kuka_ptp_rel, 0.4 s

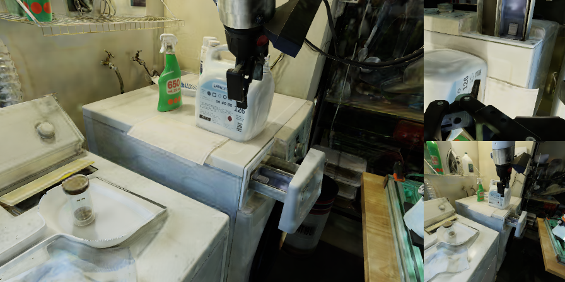R joints 20 4 14 -103 -23 92 38, 490 204 203, 1 -44 -90, 2 90 -44, 87. Camera 334 727 373, 36 -80 -47, -90 -44 5

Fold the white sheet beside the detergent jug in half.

PTP_REL {A1 7.52, A2 20.37, A3 -5.30, A4 18.05, A5 -13.65, A6 -1.80, A7 1.48}
GRIP(87.8)
